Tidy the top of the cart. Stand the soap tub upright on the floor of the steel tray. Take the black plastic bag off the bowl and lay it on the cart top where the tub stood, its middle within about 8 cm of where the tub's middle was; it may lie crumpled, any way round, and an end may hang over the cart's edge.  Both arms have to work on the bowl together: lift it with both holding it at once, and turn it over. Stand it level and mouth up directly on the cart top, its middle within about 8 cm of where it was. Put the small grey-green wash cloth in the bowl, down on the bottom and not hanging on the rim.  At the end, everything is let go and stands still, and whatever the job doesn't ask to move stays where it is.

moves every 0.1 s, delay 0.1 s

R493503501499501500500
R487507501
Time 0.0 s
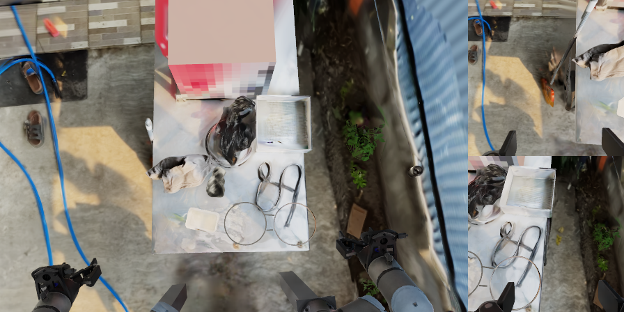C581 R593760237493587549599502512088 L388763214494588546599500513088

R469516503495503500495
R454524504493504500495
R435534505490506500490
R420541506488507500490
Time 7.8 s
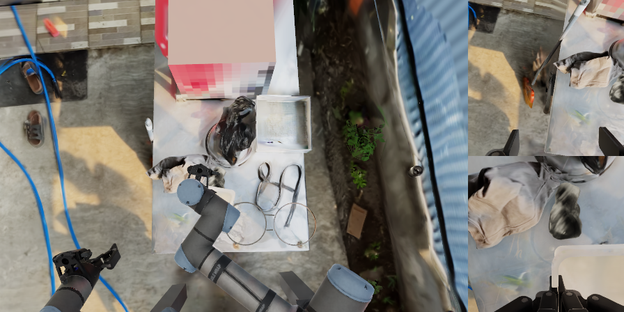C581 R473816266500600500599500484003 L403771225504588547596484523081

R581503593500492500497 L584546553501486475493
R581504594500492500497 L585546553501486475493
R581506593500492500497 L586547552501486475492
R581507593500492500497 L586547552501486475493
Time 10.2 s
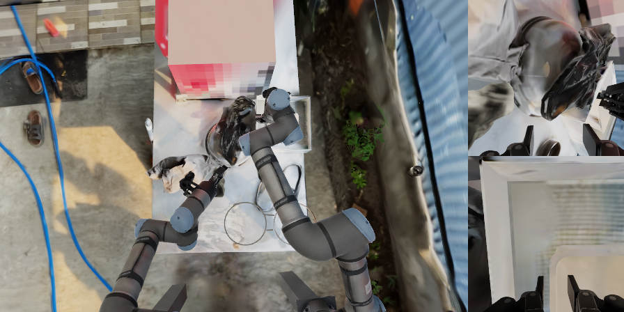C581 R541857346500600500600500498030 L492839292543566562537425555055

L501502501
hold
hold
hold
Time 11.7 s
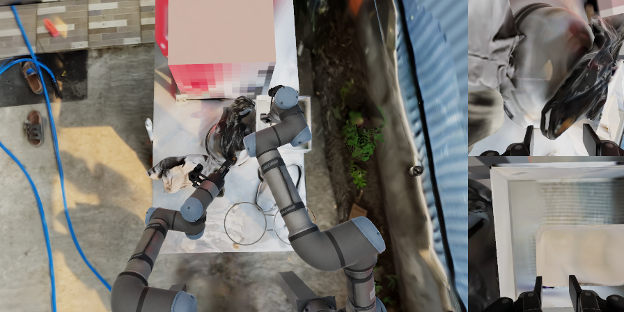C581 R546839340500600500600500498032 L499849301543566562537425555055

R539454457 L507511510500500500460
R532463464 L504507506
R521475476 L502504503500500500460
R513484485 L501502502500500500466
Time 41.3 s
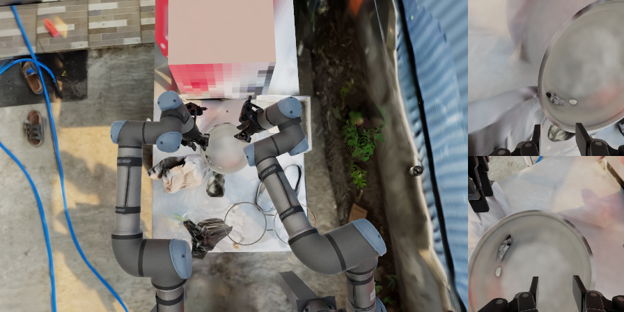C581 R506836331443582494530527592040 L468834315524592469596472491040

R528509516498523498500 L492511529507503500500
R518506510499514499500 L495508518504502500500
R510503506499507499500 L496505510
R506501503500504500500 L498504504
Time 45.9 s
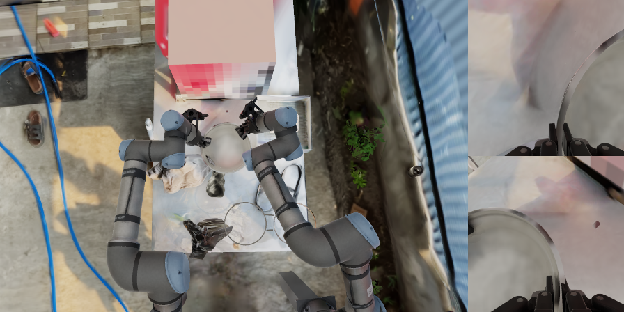C581 R506852338445583506552528581011 L470853320527596491595472486010

R500465505 L500463506
R500455507 L500455507
R500455508 L500455509
R500458509 L500458510
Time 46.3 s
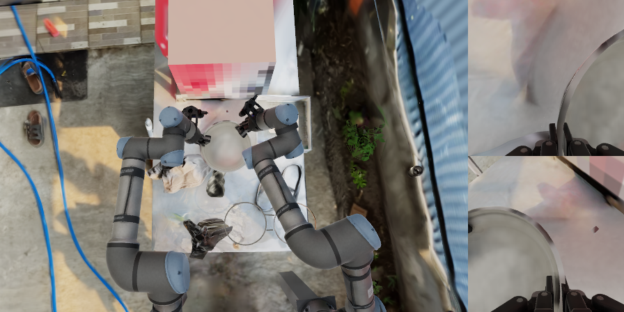C581 R506846339445583506552528581011 L470847321526596491595472486009

R500468511 L500468511
R500478512 L500478512
R500487513 L500489513
R499495513 L500496514
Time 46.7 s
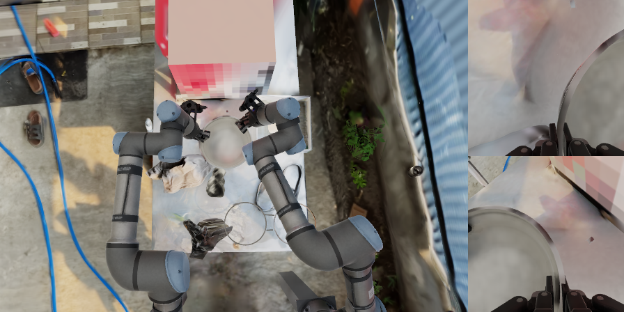C581 R506837342445583506552528581011 L470838324526596491595473486009

R499506512 L500507512
R499514511 L500515511
R499526508 L500526508
R500535506 L500536506
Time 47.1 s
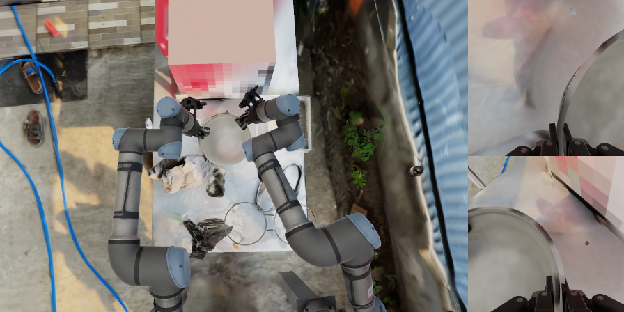C581 R505838344445583506552528581011 L470838327526596491595473486009

R500539504 L501540504
R500542502 L501543502
R500537500 L501538500
R500531500 L501532500
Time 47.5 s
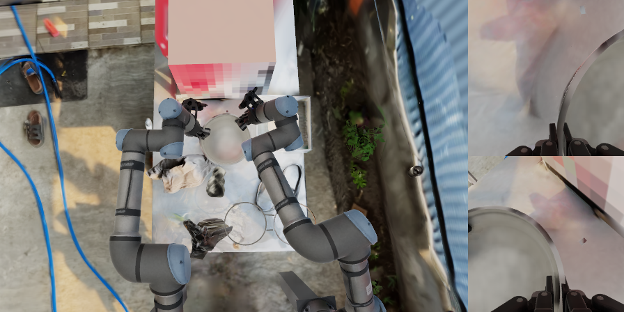C581 R505846346445583506552528581011 L469847328526596491595473486009

R500522500500500501522 L501523500499500500523
R500516500500500501522 L501516500499500500523
R500510499500500501522 L501511500499500500523
R500506499500500500522 L501507500500500500523
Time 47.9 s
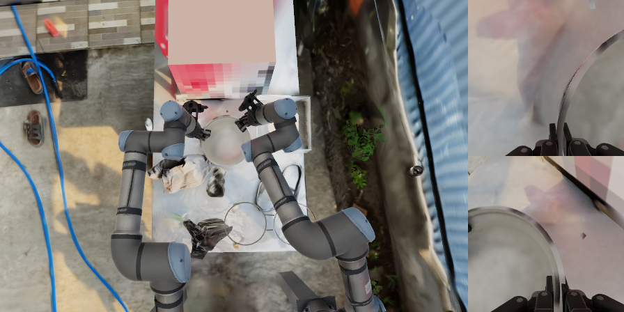C581 R505852346445583506552528581013 L469852328526596491595473486014

R501504499500500500517 L501505500500500500513
R501503500 L501503500
R501503500 L501503499
R501502500 L500502499
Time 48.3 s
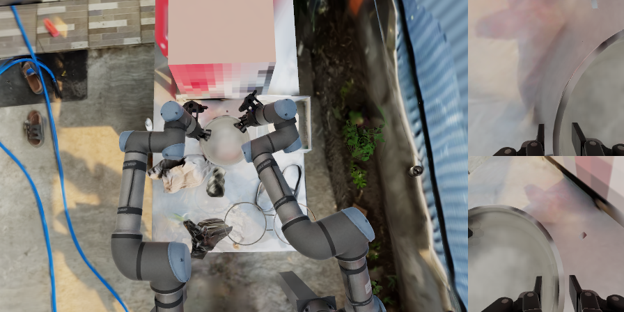C581 R505853346445583506551528581032 L470854328526596491595473486032

hold
hold
hold
hold
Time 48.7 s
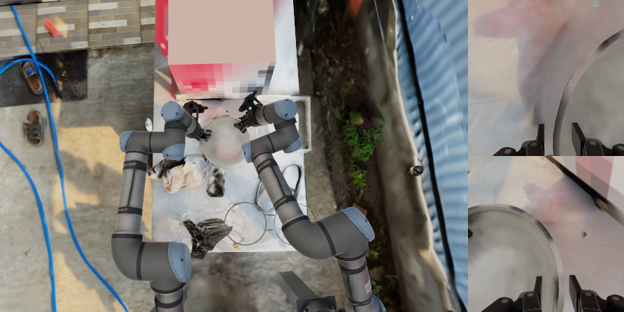C581 R505854346445583506551528581032 L470854328526596491595473486032

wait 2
R503495500 L499494501
R506490499 L497489501
R515478497 L495476501
R522465495 L493465502
R535451489 L494447498
R545442484 L496432493
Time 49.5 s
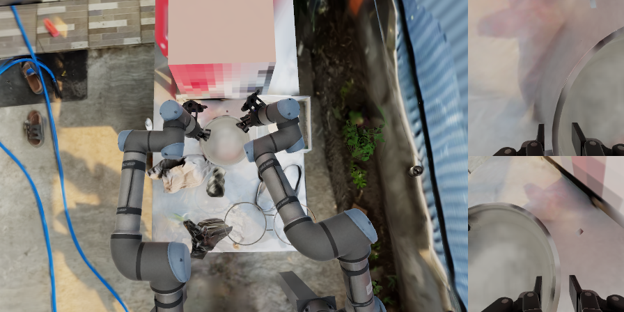C581 R509850345445583506552528581032 L469850328526596490595472486032

R555436477 L502426480501500501500
R563432471 L508423469502500502500
R567436461 L514434452504500506513
R569441453 L520446437506500509513
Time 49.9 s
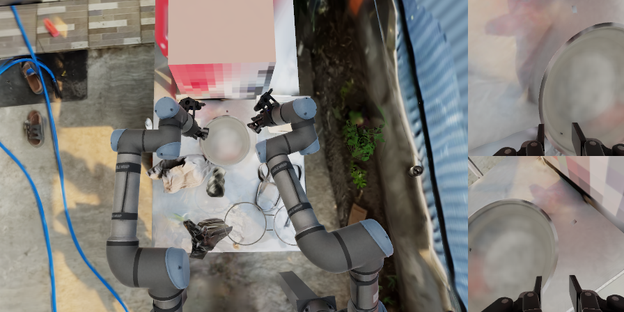C581 R521836341445583506552528581032 L469834324526596491595473486032

R569452441 L522464422509500514527
R568461432 L523478411511500517527
R566468428 L523490403512500520531
R563473426 L523497399513500521529
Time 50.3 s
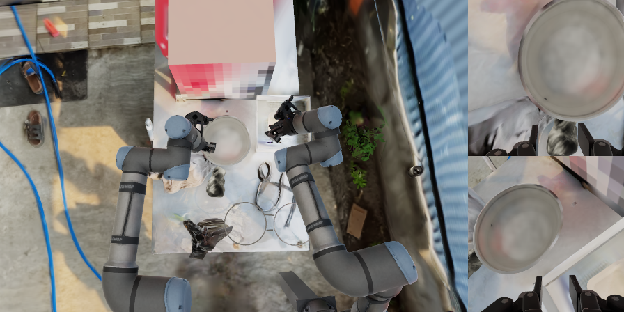C581 R538824328445583506552528581032 L474824307516599497597484484050

R552479437 L521500404513500520528
R542483448 L520501410512500519525
R528488465 L515501427510500515517
R517492478 L512500443508500512514
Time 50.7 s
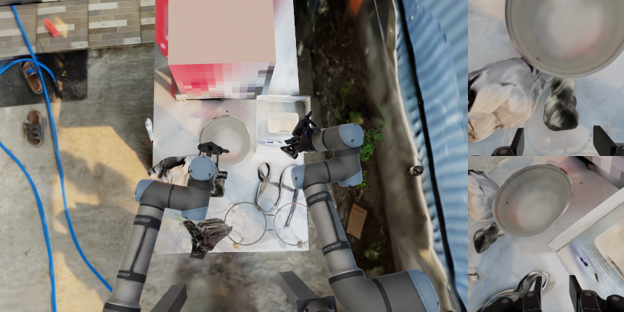C581 R551819312445583506552528581032 L480824284499600506599502484078

R509495488 L508499463505500508505
R504496494 L505499478503500505500
R501497497 L503498488502500503500
R500497498 L501498494
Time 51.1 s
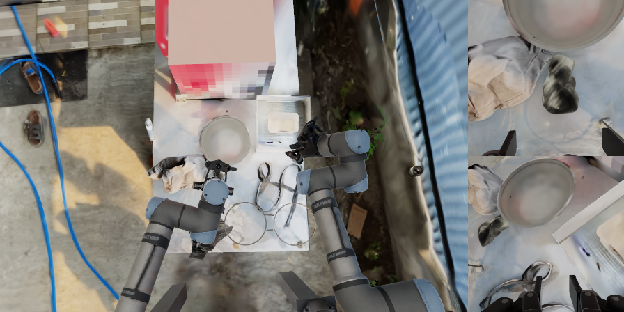C581 R555818309445583506552528581032 L482825273491599511598511484088

R500498499 L501498497
hold
hold
hold
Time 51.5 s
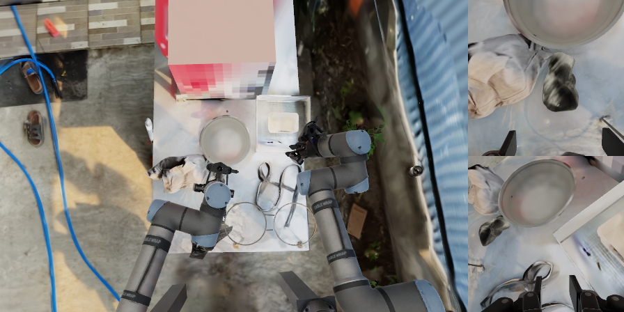C581 R555817308445583506551528581032 L482825272489599512598513484088

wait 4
L500508503
L500516505500499500500
L502536511
L504555515500498500500
L505571518500497500500
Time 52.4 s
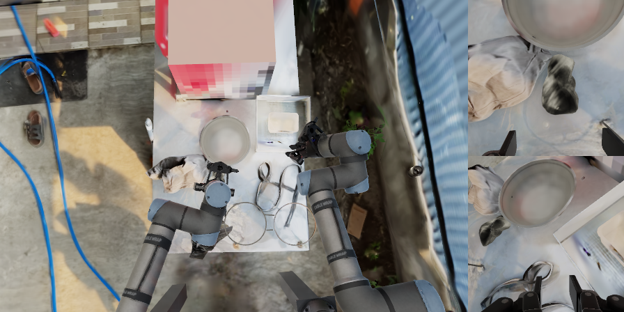C581 R555817308445583506551528581032 L483827274490599513598512484088

L505582521500496500500
L504583519500497500500
L502581517
L499572513
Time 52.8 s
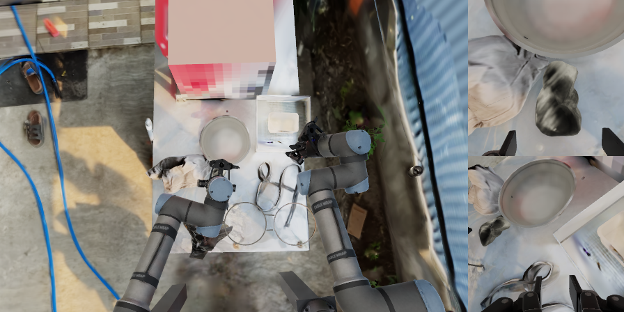C581 R555817308445583506551528581032 L484845279490599513598512487088

L497564509
L496552506
L496543504
L496531502499500500460
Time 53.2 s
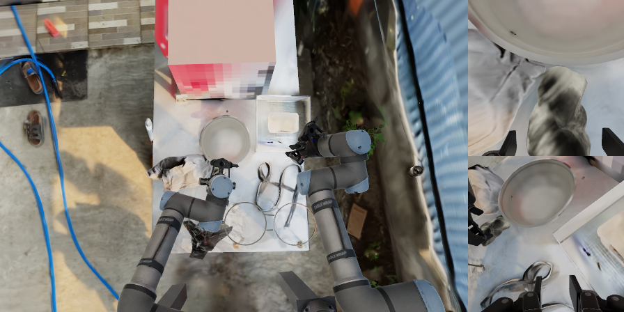C581 R555817308445583506551528581032 L484860281490599513599512488088

L497523501499500500460
L498515500499500500460
L499510499
L499506499500500500460
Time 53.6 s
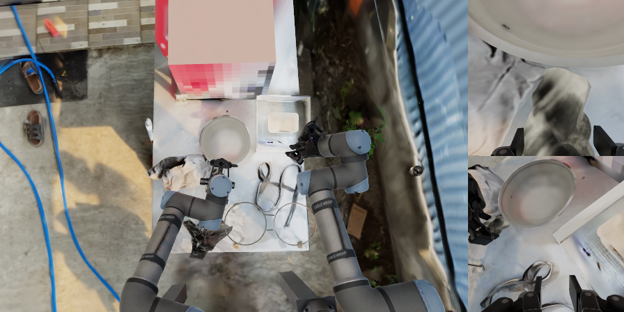C581 R555817308445583506551528581032 L483866282490599512599512488067

L499505499499500500460
L499504499499500500460
L499503499499500501460
L499502498499500501460
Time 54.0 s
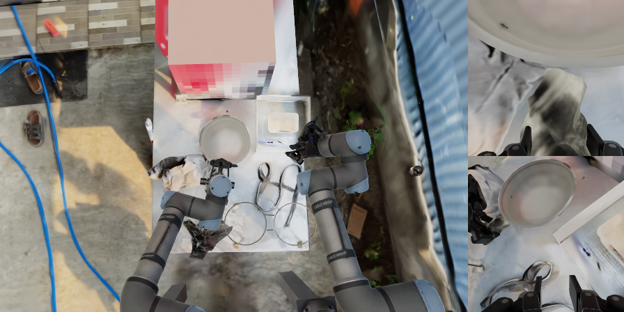C581 R555817308445583506551528581032 L483867282490599512599512488058

L499502498
L499502498
L499502498
L499502498
L499502498
L499502498
L499502498
L499502498
L499497496
L498492494
L497477488
L496463484
L497442487
L498427490
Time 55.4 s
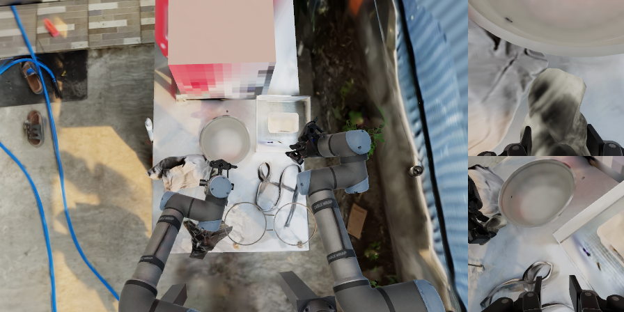C581 R555817308445583506551528581032 L482863280489599511598512487058

L502425506
L506425523
L512440548
L516455568
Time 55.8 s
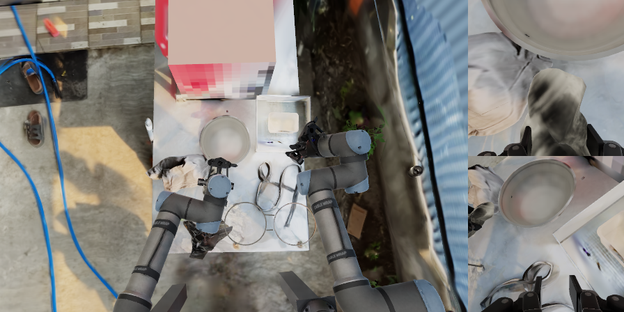C581 R555817308445583506551528581032 L482847281489599511598512487058

L519473584
L520486594
L520500596
L520511596
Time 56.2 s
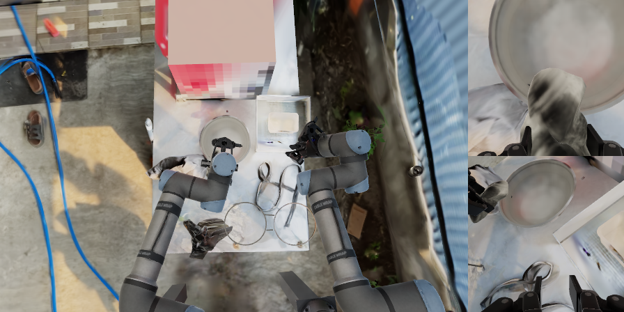C581 R555817308445583506551528581032 L487839300489599511598512488058

L517529582
L515544568
L510555546
L507562530
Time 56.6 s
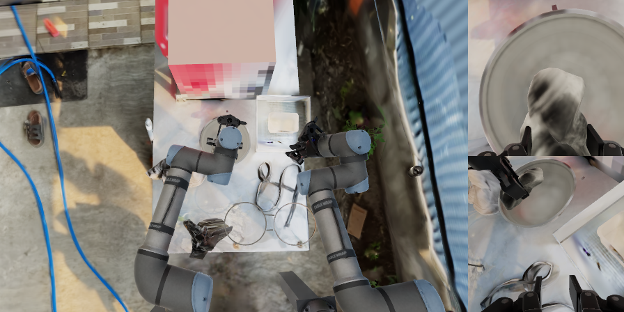C581 R555817308445583506551528581032 L491845320489599511598512488058

L503557516
L502551509
L501537504501500500517
L500526502501500500517
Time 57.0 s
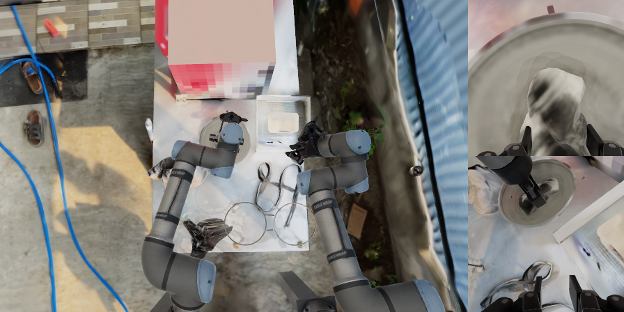C581 R555817308445583506551528581032 L492859326489599511598512488058

L500516500500500500517
L500508500500500500517
L500504500500500500516
hold
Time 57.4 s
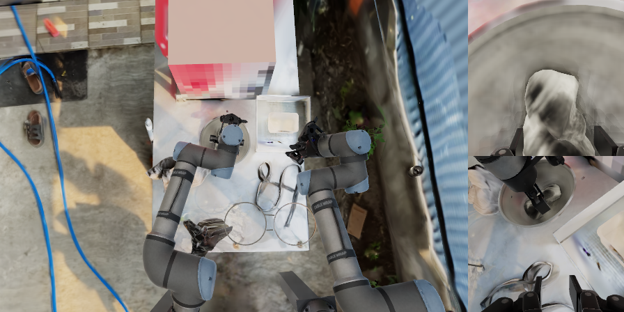C581 R555817308445583506551528581032 L492864326489599512598512488075

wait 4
L500495500
L500491500
L500477499
L499463499
L499440497
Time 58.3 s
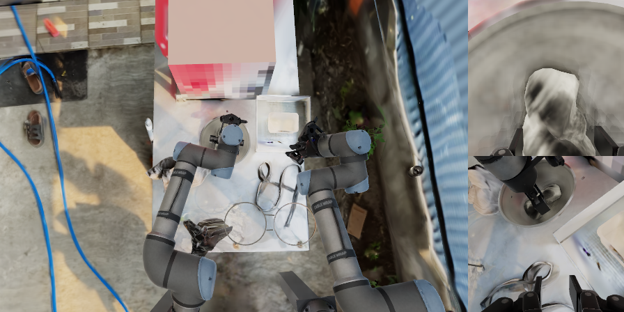C581 R555817308445583506551528581032 L492863326489599511598512488075

L498424495
L497412486
L497404477
L495409459500498500500
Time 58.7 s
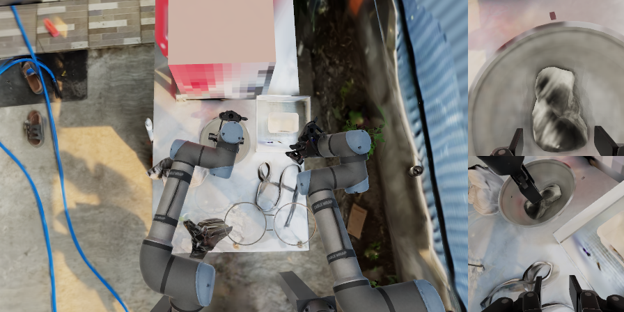C581 R555817308445583506551528581032 L492848324489599511598512488075

L495415444500497499500
L493433423500494499500
L491449408500491498500
L489467394499486497500
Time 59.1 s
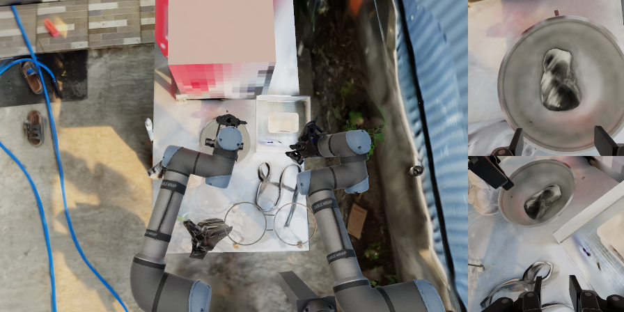C581 R555817308445583506551528581032 L490828312489599511599512490075

L487482386499483496500
L485492380498480496495
L484498377498478495495
L484501376498477495493
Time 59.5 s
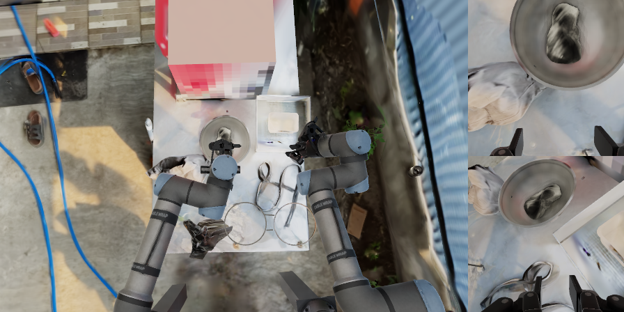C581 R555817308445583506551528581032 L487822286491599508600509503075

L484503375498477495490
L484504375498477495495
L484504376498477495500
L483504376498477495500
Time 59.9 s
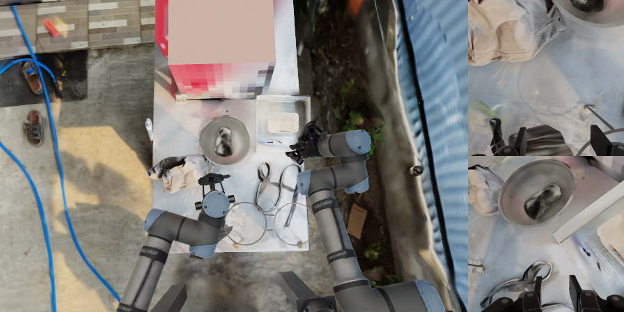C581 R555817308445583506551528581032 L483823256493600505597505522067

L483504376498477495500
L484507378498477496500
L485509380498478496500
L488520391498481496500
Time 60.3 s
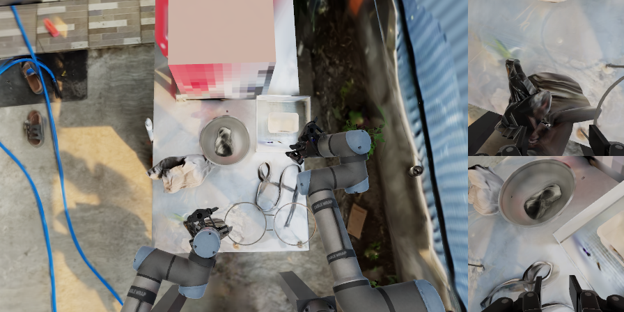C581 R555817308445583506551528581032 L479824226497600502592502540066

L491530401498484497500
L495547422499488497500
L499560440499492498500
L500570461500495499500
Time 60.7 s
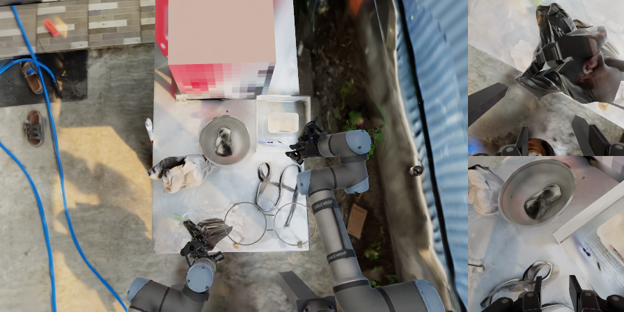C581 R555817308445583506551528581032 L477831202499600500585501553066

L501576476
L500576489
L499574498
L498562508
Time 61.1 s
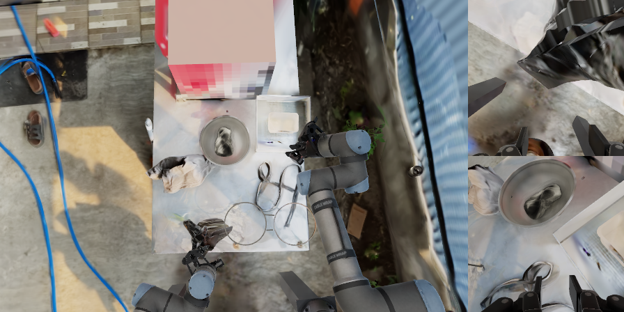C581 R555817308445583506551528581032 L477848195500600500583500555066

L496550516
L494534526
L493521533
L492512539
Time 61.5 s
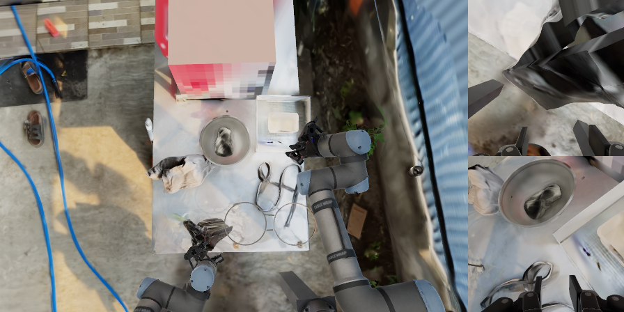C581 R555817308445583506551528581032 L477861199500600500583500555066

L492505543
L491502545
L491501545
L491500544
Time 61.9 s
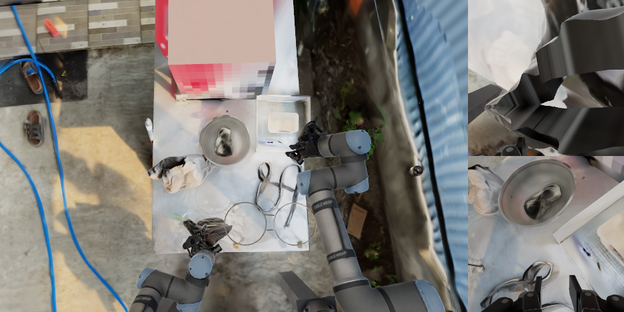C581 R555817308445583506551528581032 L475864208500600500583500555066

L491500541
L493498533
L495497526
L498491510
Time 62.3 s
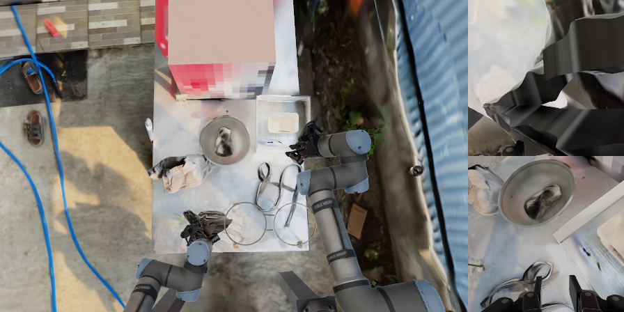C581 R555817308445583506551528581032 L473864218500600500583500555066

L501485497
L503470484
L505455476
L504436474
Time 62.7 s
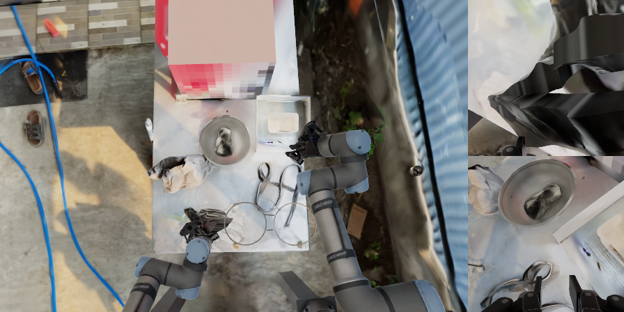C581 R555817308445583506551528581032 L472860218500600500583500555066

L503422475
L491413480
L479409484
L457414489
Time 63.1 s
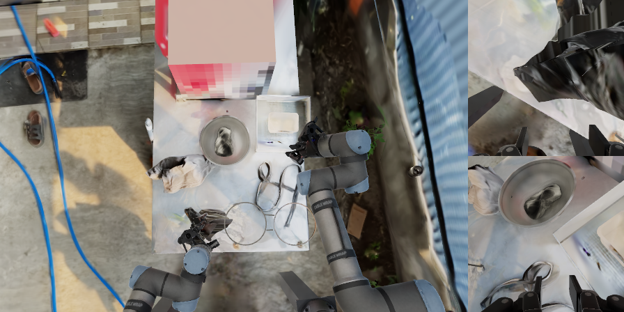C581 R555817308445583506551528581032 L473844213500600500583500555066

L438420492
L428431495
L424439497
L435453497
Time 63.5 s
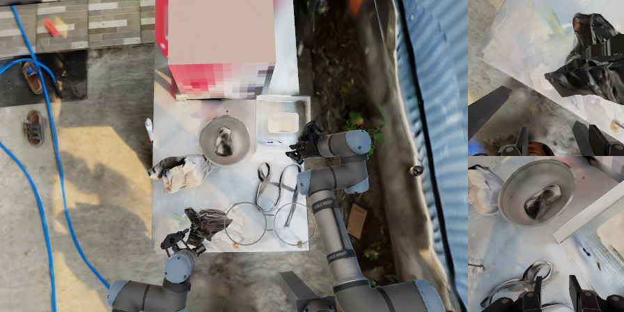C581 R555817308445583506551528581032 L460824211500600500583500555066

L447464498
L464476498
L478485499
L488491500
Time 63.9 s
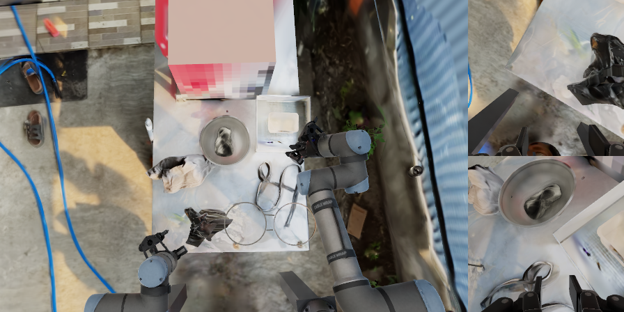C581 R555817308445583506551528581032 L446815210500600500583500555066

L494495500
L497496500
L499498500
hold
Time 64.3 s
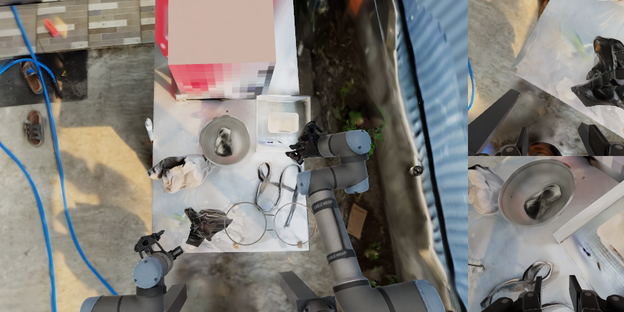C581 R555817308445583506551528581032 L444814210500600500583500555066

hold
hold
hold
hold
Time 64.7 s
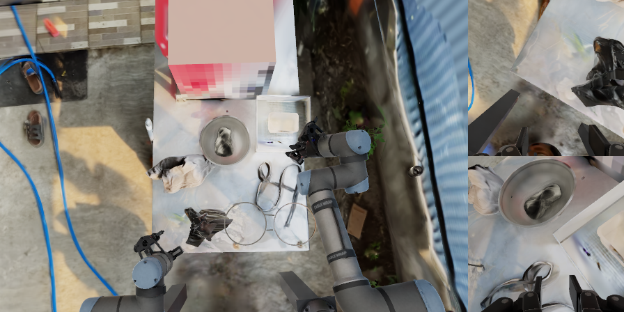C581 R555817308445583506551528581032 L444813210500600500583500555066

hold
hold
hold
hold
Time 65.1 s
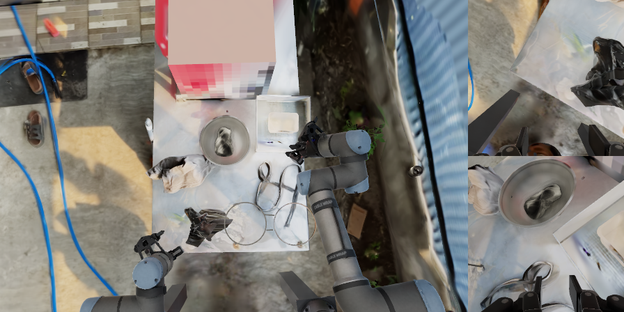C581 R555817308445583506551528581032 L444813210500600500583500555066

hold
hold
hold
hold
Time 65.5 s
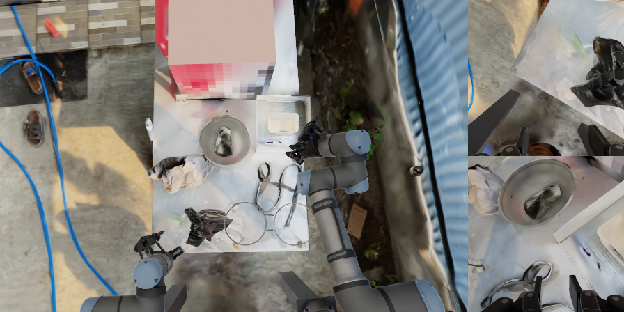C581 R555817308445583506551528581032 L444814210500600500583500555066

done
